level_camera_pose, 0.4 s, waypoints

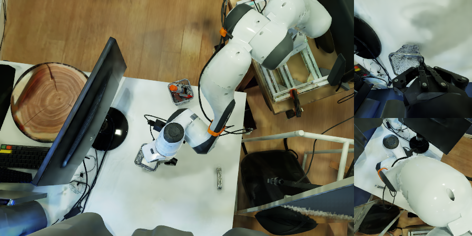R -75 1413 67, -19 95 -23, 91 8 -40, 5. Camera 1529, 0 98 18, 100 0 0
R481853267481595477591508460005

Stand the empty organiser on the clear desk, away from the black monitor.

R497851274481596479591509458000
